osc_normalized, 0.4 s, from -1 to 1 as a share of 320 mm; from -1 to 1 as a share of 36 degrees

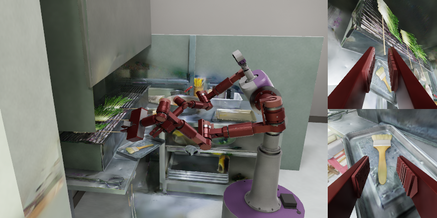R 781 78 81, 68 49 -54, 59 -81 0, 36. L 889 416 267, 74 -49 -45, -5 -71 70, 16. Base. Camera 524 1796 897, 10 -93 -34, -99 -11 0

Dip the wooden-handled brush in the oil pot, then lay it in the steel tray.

done
